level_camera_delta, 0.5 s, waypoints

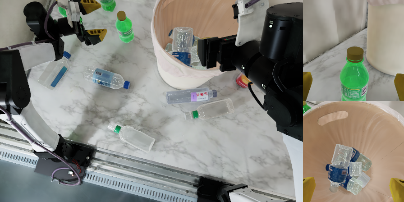R 163 405 210, -16 67 72, 97 -1 23, 84. L -169 598 381, 97 0 25, 25 0 -97, 90. Camera 759, 0 99 16, 100 0 0

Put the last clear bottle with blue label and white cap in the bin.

R495494491501494501499 L500500500500500500501
